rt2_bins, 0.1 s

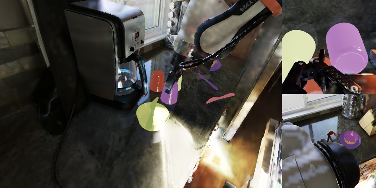R 506 42 64, 16 3 -99, -17 99 0, 79. Camera 264 531 430, 51 -61 -61, -76 -65 2

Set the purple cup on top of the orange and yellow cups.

0 128 128 128 128 128 128 23
